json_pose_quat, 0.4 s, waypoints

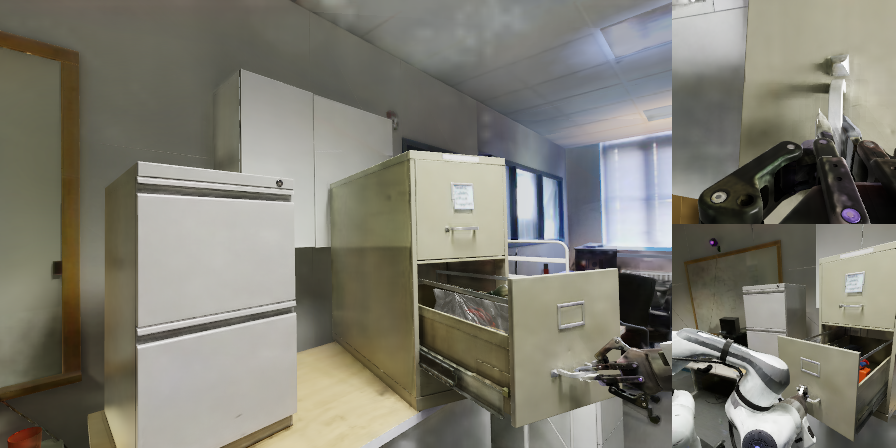R 306 -323 220, 93 17 -33, 34 -7 94, 12. Camera 39 519 536, 81 -58 2, -58 -81 -2
{"arm": {"position": [0.306, -0.323, 0.220], "rotation": [0.340, 0.561, 0.590, 0.471], "gripper": 0.012}}

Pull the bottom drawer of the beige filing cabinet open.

{"arm": {"position": [0.272, -0.312, 0.227], "rotation": [0.340, 0.558, 0.584, 0.481], "gripper": 0.000}}
